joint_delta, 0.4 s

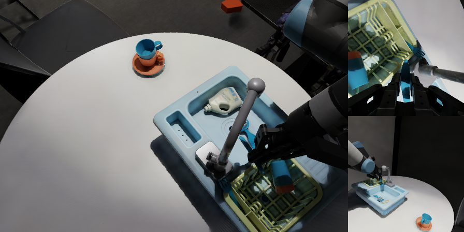R joints -174 -64 109 -163 -106 -45, 653 136 160, 48 -23 -84, 59 -62 51, 16. Camera 925 178 753, -30 -34 -89, -75 67 0

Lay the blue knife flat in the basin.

R456543504572465181485
